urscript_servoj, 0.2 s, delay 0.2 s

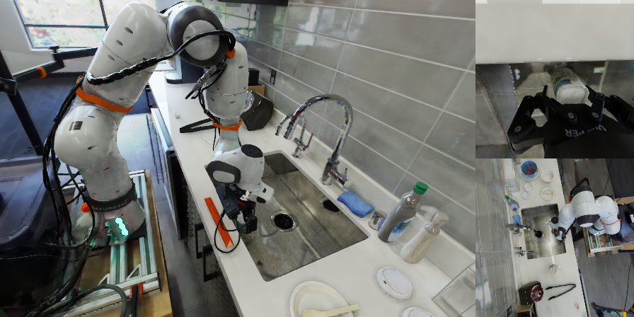R joints -5 35 1 -145 27 181 -31, 408 -62 79, 1 1 -100, 0 100 1, 88. Camera 123 -592 803, 34 75 -57, 93 -37 6
servoj([-0.0862, 0.6123, 0.0239, -2.5269, 0.4676, 3.1615, -0.5411])
rq_move(0)

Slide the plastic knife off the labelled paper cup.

servoj([0.0865, 0.3695, -0.1546, -2.6225, 0.4220, 2.9943, -0.4818])
rq_move(1)
